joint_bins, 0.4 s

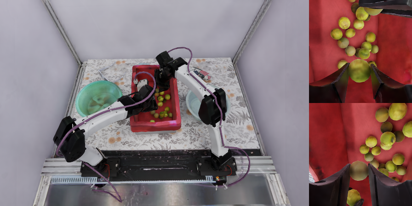R joints 33 125 120 -61 -10 38, 386 6 165, 26 37 -89, 0 -92 -38, 32. L joints -48 86 64 -28 -15 -50, 281 28 163, 62 -28 -73, 1 -93 37, 36. Camera -167 17 956, 50 0 -86, -1 -100 -1

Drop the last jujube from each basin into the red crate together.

128 128 128 128 128 128 152 128 127 128 128 128 128 153
